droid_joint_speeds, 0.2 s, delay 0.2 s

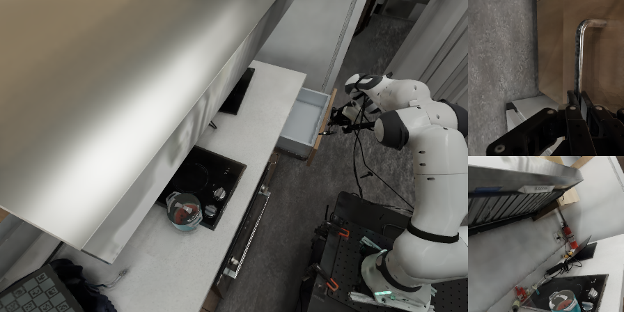R joints -59 57 -16 -79 52 126 -14, 324 -657 81, 43 10 -90, 90 1 44, 9. Camera 410 357 1065, 24 -51 -83, -90 -43 0

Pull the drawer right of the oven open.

[-0.02, -0.01, 0.00, -0.02, 0.00, 0.00, -0.02, 1.00]
